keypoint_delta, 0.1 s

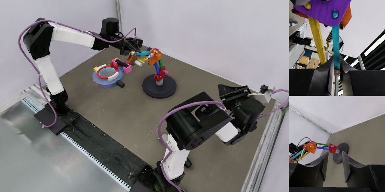R 317 543 547, 5 -6 100, 62 79 2, 34. L -27 476 701, 86 8 -50, 27 -91 32, 11. Camera 776, 0 73 68, 100 1 0

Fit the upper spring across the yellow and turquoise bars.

R500500500497496500502503500 L500500501504488502496512494
